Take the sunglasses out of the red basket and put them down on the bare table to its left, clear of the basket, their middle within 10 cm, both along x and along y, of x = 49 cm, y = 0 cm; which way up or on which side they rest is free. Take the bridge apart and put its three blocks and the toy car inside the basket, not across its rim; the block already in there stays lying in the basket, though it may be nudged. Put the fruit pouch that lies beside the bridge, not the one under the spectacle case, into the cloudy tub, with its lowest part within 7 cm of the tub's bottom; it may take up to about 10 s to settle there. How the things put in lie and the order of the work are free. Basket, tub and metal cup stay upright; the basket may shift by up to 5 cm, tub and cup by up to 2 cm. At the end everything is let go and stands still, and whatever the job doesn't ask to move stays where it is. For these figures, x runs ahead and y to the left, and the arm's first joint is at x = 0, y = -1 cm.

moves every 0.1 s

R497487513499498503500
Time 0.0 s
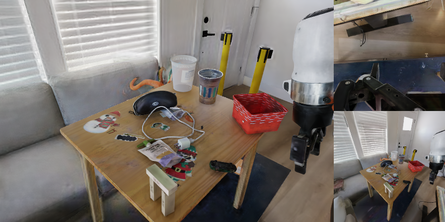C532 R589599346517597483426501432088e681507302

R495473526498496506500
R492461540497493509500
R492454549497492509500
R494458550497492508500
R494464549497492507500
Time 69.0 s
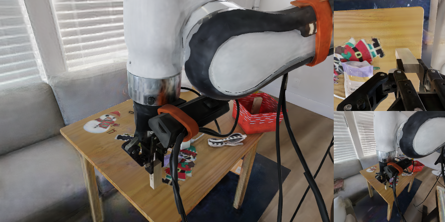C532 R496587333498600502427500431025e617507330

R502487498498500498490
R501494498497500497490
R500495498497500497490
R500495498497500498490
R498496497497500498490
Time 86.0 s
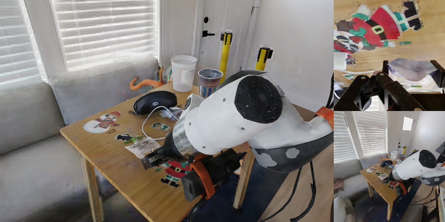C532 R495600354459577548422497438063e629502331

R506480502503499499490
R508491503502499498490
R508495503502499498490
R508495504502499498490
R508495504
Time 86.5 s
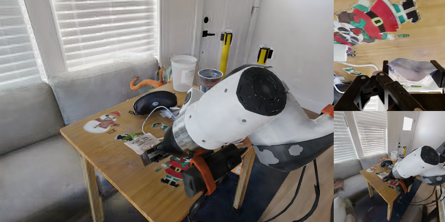C532 R496598354459577549422499437063e630502329

R507496504
R505497502
R502499500
hold
R498501498
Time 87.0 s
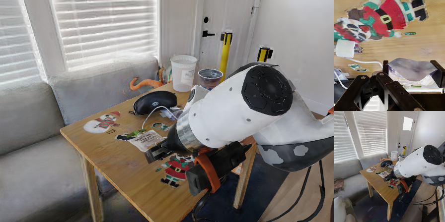C532 R498596355460576551422501438063e632501326

R497501498
R497501499
R498501499
R498501499
R498501499
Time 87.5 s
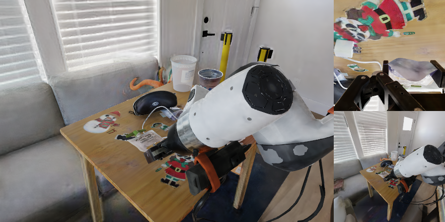C532 R497596355459576550422500437063e632501326

R498502499
R499502499
R501490510501494494490
R503478521503489489490
R504465531505484486490
R504455537508482485490
R506452538509481484490
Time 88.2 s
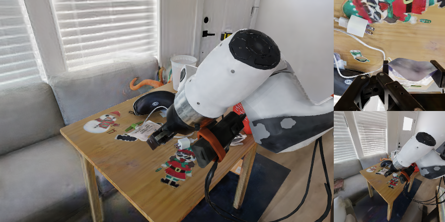C532 R498591362463581546432510427063e633501324

R508454538509481483490
R511456539509482482490
R511459539508481481490
R511462538508482481490
R511465536507482481490
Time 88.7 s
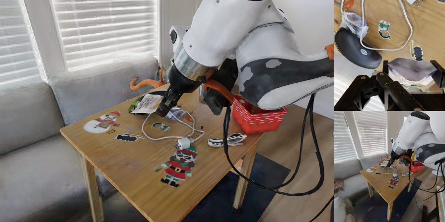C532 R501574379469583546459532415063e636500323

R510468536506483481490
R509471536505482481490
R507474538505482481490
R506477539504483481490
R505479541504483481490
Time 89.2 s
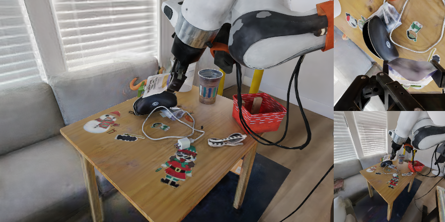C532 R505563393477585548488546412063e635500327

R505480544504483481490
R505480547505483481490
R505481550506483481490
R505482551506483482490
R505483552506483482490
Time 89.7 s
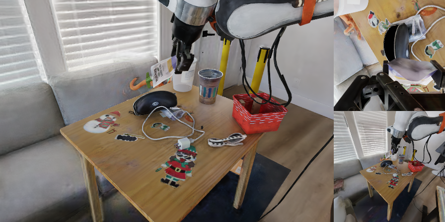C532 R508556409485586549519551416063e631502335

R506484553506484482490
R506484553506484482490
R506485553506484482490
R506485553507484482490
R504489543505488485490
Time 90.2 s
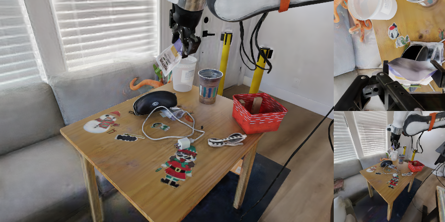C532 R511550424490585552545551426063e628505343

R504490543505488485490
R505490545506487484490
R506489550507485483490
R507490553507485482490
R507492554507485482490
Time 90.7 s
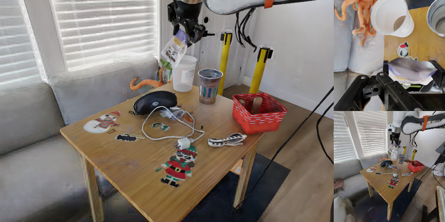C532 R514546440495582557567545441062e625508350

R506493554506485482490
R505495554506484482490
R505496554507484481490
R505497553507485481490
R505498553507485482490
